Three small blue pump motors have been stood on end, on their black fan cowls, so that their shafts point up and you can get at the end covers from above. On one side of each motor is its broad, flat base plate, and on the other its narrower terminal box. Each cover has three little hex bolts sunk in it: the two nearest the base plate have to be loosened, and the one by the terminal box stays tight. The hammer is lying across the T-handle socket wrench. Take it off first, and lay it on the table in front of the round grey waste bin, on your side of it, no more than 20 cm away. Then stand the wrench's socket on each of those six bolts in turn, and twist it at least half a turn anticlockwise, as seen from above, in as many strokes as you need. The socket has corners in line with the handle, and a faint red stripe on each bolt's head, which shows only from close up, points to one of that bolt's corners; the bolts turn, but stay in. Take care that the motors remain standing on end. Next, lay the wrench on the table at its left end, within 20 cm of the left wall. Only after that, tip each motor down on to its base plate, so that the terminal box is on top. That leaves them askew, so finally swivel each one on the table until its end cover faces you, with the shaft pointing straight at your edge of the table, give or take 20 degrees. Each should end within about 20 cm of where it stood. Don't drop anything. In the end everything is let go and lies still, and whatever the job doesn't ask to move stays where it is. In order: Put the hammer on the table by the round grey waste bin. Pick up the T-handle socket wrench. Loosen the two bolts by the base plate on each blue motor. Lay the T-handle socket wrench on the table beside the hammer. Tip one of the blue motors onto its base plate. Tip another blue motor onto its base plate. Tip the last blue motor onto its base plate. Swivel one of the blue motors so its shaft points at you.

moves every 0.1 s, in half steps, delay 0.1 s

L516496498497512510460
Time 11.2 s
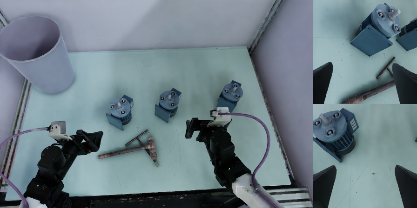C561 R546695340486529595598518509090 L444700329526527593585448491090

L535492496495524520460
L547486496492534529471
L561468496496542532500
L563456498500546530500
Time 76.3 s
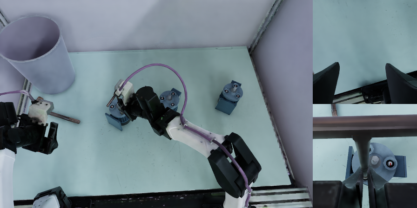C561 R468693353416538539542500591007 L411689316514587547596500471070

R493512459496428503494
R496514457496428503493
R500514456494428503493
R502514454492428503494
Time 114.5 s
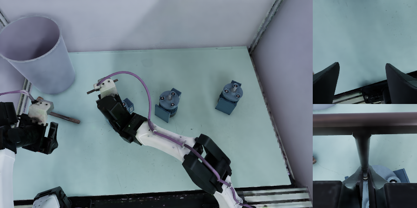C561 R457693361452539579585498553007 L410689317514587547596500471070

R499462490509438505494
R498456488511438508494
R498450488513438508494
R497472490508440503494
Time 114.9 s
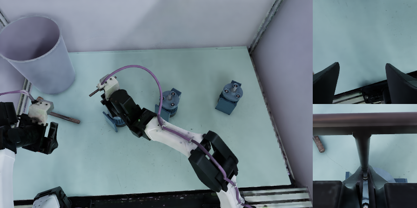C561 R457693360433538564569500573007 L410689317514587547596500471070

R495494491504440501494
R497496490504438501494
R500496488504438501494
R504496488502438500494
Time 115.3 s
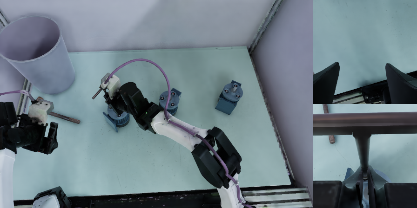C561 R456693359419538545549501587007 L410689317514587547596500471070

R506496487502440498494
R508498485500440500494
R512498483500440500493
R514498484498442500494
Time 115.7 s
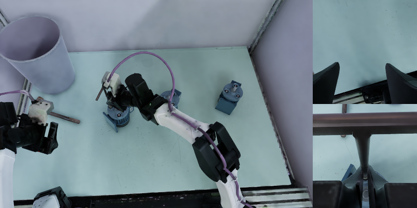C561 R456693359410537524526501597007 L410689317514587547596500471070

R516498484498444500494
R517496490498452502494
R519494496500460502494
R518492504499472504494
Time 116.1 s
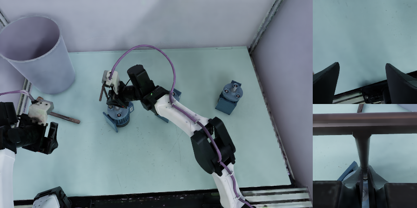C561 R456693358407537504505502600007 L410689317514587547596500471070

R517488510501482504494
R511482509503500506494
R507474509505514507494
R509450507509514509494
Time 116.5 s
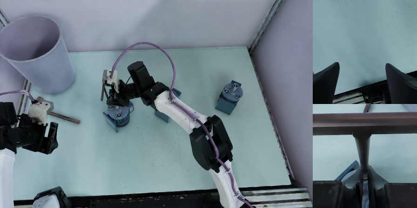C561 R456693358407536500501503600007 L410689317514587547596500471070

R512424504515512512494
R512400500519506513494
R517376496522504517494
R521384481519508513494
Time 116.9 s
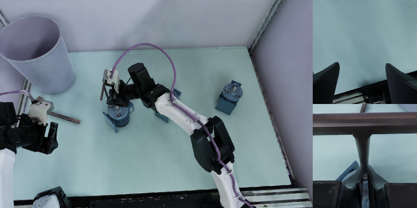C561 R456691359407536506506501600007 L410689317514587547596500471070

R523402465511512508494
R522434456504514503494
R516458468502510502494
R508472467500508500494
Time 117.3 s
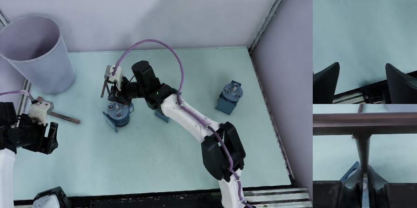C561 R460682356407535513514498599007 L410689317514587547596500471070

R508476471498508500494
R510470469500508500494
R512460467500506502494
R512456467502506502494
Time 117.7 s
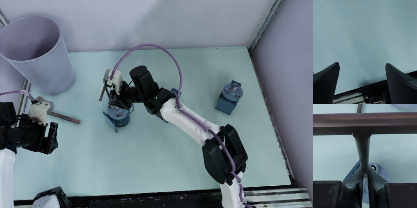C561 R460685353410539517519501598007 L410689317514587547596500471070

R512458467500506502494
R512466467
R512470471
R511472477
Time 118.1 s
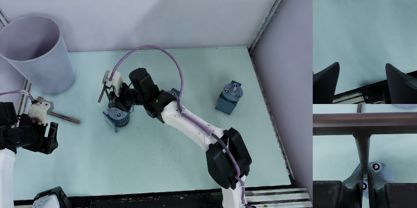C561 R461683351410540520522501598007 L410689317514587547596500471070

R509470481
R509470481
R509468481
R509468481
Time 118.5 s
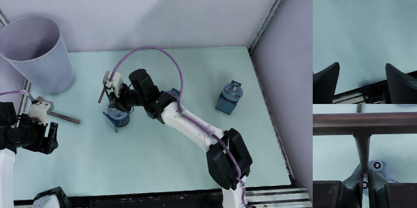C561 R461683351411541520523502597007 L410689317514587547596500471070

R506468483
R502474488
R499490492
R497506494
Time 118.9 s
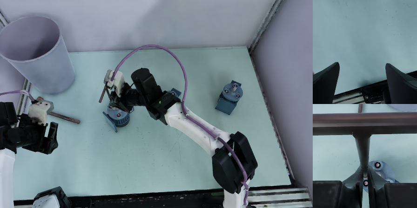C561 R462677349410538521523500597007 L410689317514587547596500471070

R497514496
R497514496
R496512497
R498510500
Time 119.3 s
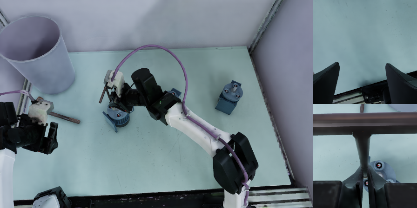C561 R462678348410538520521500598007 L410689317514587547596500471070

R498508502
R497508504
R499508504
R497508504
R497508504
R497508504
R499508504
R497508504
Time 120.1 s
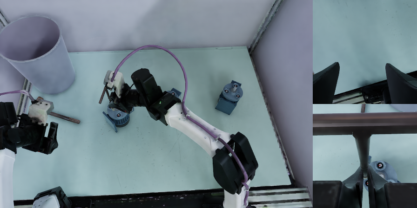C561 R462679348410538519521501598007 L410689317514587547596500471070

R499502504
hold
R500494502
R500494502
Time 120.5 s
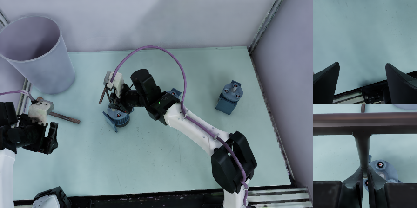C561 R462680348410539519521501598007 L410689317514587547596500471070

R500494502
R500488512502514500494
R501482524502528500494
R502476534502540500494
R503470541504546501494
R500464544506552503494
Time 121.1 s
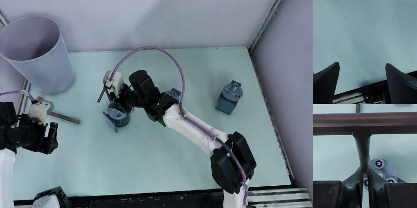C561 R462681350413541528532503595007 L410689317514587547596500471070

R498460548507558505494
R495458550509562505494
R493458552511564506494
R495460554511564506494
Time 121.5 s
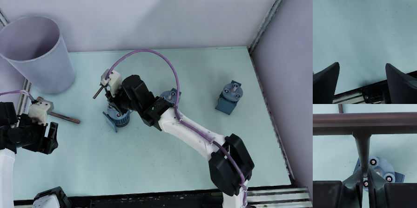C561 R461681353423544547553502585007 L410689317514587547596500471070

R497468556509566505494
R501476557509568505494
R503478555509568505494
R499468550513566512494
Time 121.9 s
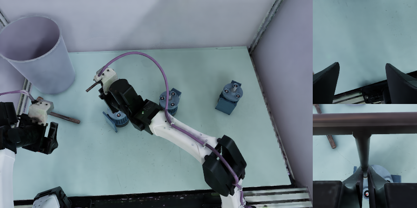C561 R457680358437542566572500569007 L410689317514587547596500471070

R494458548514564518494
R500470534516558520494
R503484523515550522494
R515508512512538516494
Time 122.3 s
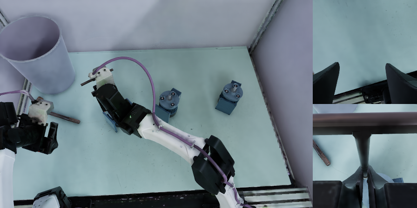C561 R454679361451536579586502552007 L410689317514587547596500471070

R521524507509530509494
R528538506504524501494
R525532507502518498494
R519522509504514499494
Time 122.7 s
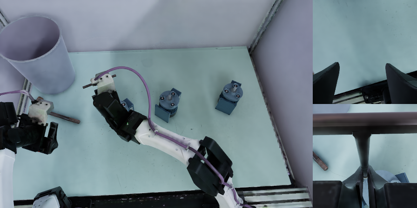C561 R456684360457535583590503544007 L410689317514587547596500471070

R515520508504512499494
R513520508503512496494
R513522506503510496494
R513524506503510494494
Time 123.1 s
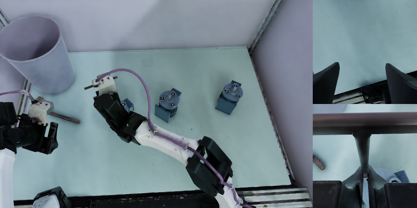C561 R456686360459536584590503543007 L410689317514587547596500471070

R513524506501510494494
R513524506501510494494
R513522506501510494494
R513516506503510496494
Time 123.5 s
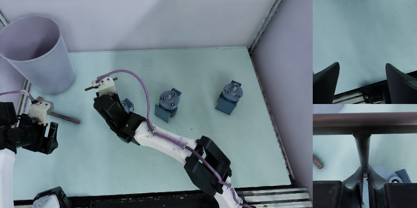C561 R456689360459537583590502543007 L410689317514587547596500471070

R514510504503510496494
R514508504503510496494
R514508504503510496494
R513508506503510496494
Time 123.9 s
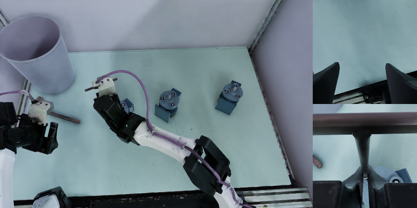C561 R456689360460537584590502543007 L410689317514587547596500471070

R513508506503508496494
R510508503502506498494
R506508501
hold
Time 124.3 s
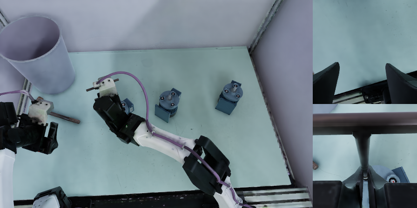C561 R458691361464538585592499539007 L410689317514587547596500471070

R498494502
R496492501
R496494501
R498496500
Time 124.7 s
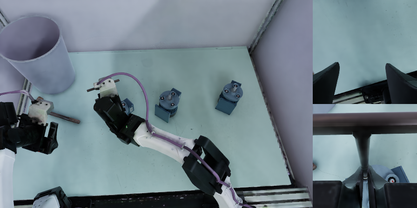C561 R458690361464537586592500539007 L410689317514587547596500471070

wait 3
R498504500
R498508500498498498494
R498512500
R498516500
R498520500497498496494
R498522500497498496494
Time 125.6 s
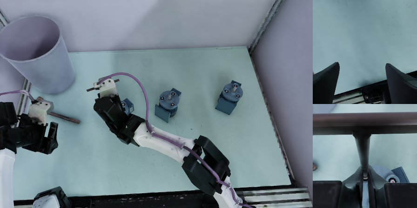C561 R458691361464536586592500539007 L410689317514587547596500471070

R498524500497498496494
R498522500497498496494
R498522500497498496494
R498524500497498496494
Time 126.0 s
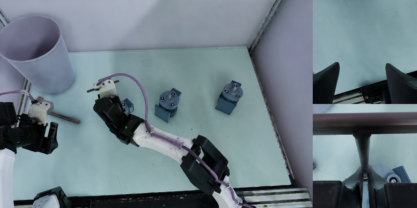C561 R458692361464537586592499539007 L410689317514587547596500471070

R498528500497498494494
R498532500495498493494
R498536500495498493494
R498540500495498491494
R500540500495498491493
R500544500493498491494
R500500500500500500493
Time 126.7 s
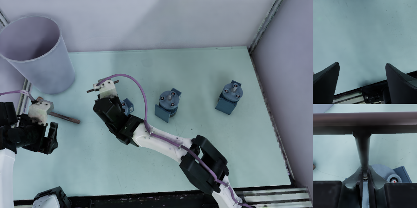C561 R458693361464537586592499539007 L410689317514587547596500471070

hold
hold
hold
hold
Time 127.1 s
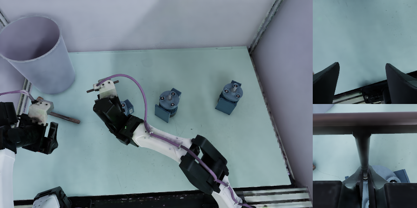C561 R457693361464537586592499539007 L410689317514587547596500471070

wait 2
R507528495495498491493
R511554489490498485494
R509520495495490491494
R506484499501480496494
R504484499501468496493
R501486494501458496494
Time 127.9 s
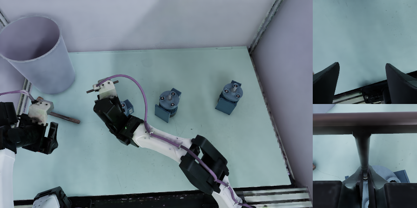C561 R457693361461536585591498542007 L410689317514587547596500471070

R501486492499450496493
R503488490501446496494
R503482490502444498494
R504476488504442501493
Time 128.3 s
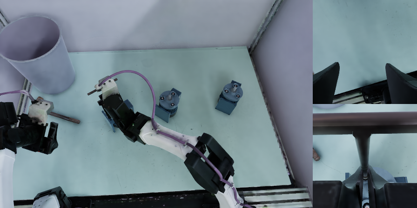C561 R457693361444537574580499560007 L410689317514587547596500471070

R502474488504442499493
R502474488504442499494
R502492488501442496494
R500508488499442494494
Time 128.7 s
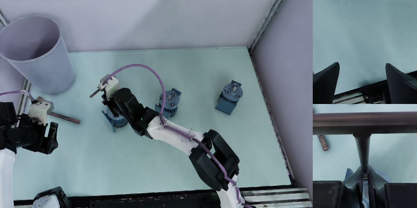C561 R456693360427537558563500578007 L410689317514587547596500471070

R502508486499442496493
R504508486497442496494
R508508487497442496494
R512510487495442495493
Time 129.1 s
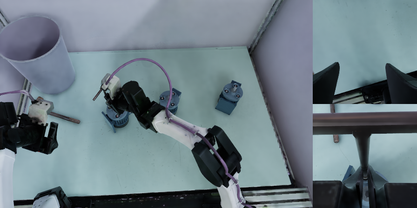C561 R456693359415536539542501591007 L410689317514587547596500471070

R514510486495442495493
R516510484493442495493
R518510486493444495494
R522510487493448495494
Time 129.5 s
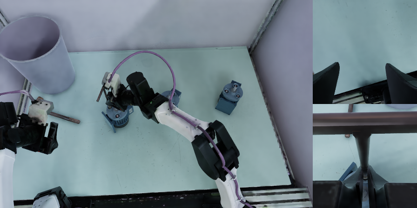C561 R456693358408535517518501598007 L410689317514587547596500471070

R521508493493456495493
R522504499494466497494
R521502507494478497494
R521500513496486499494
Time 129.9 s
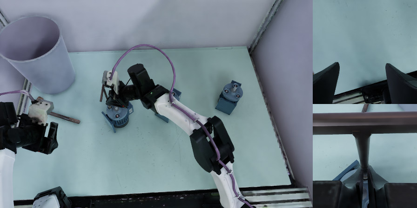C561 R456693358406535501501501600007 L410689317514587547596500471070

R515486512500502502494
R509474511503516504494
R511450511507516507494
R513424508511514509494
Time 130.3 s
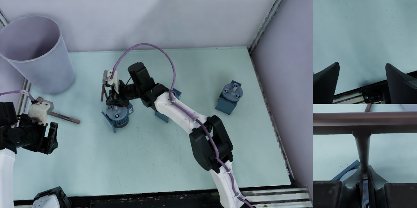C561 R456693358406534501502502600007 L410689317514587547596500471070

R516400504515510510494
R518376500518506514494
R520382483515512510494
R519398466509514505494
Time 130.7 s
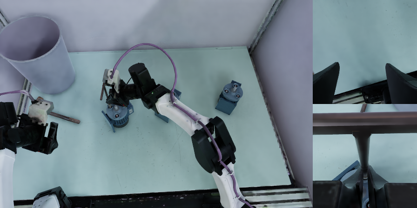C561 R456687358406533507507499600007 L410689317514587547596500471070

R518428456502516500494
R510450467500512500494
R504466466498510498494
R506472471496510497494
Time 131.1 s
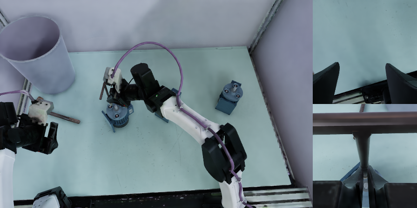C561 R458682354407535514514498599007 L410689317514587547596500471070

R512470471496510497494
R512460469498508500494
R512454469500508500494
R510454469500508500494
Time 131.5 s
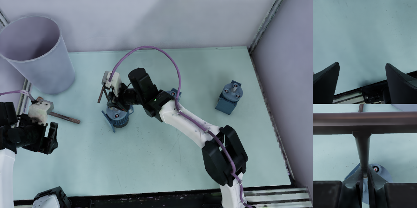C561 R459684352409538517519500598007 L410689317514587547596500471070

R510458469498506500494
R509462475
R511464479
R510466485
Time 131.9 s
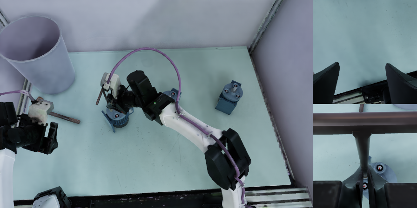C561 R459683350410540520522501598007 L410689317514587547596500471070

R510464485
R508462485
R508462485
R508464487
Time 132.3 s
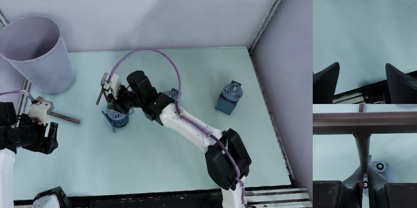C561 R460683349411540520522501597007 L410689317514587547596500471070

R506472489
R501490492
R499508496
R498518498
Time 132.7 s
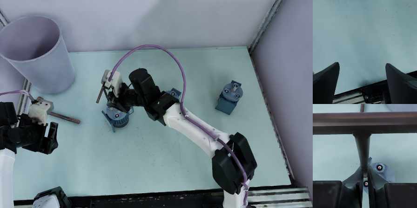C561 R460677348410537521522500597007 L410689317514587547596500471070

R496516497
R496514499
R496512499
R496512499
R496512499
R496510501
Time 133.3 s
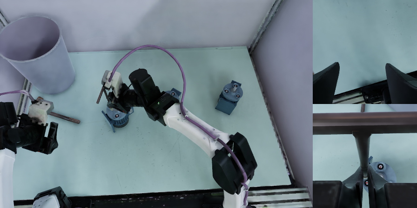C561 R461677348410538520522500598007 L410689317514587547596500471070

R496510501
R498512502
R498508502
hold
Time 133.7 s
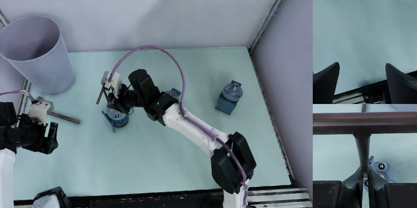C561 R460679348410539519521501598007 L410689317514587547596500471070

hold
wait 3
R500492512502514500494
R501486524502526500494
R501480536502538500494
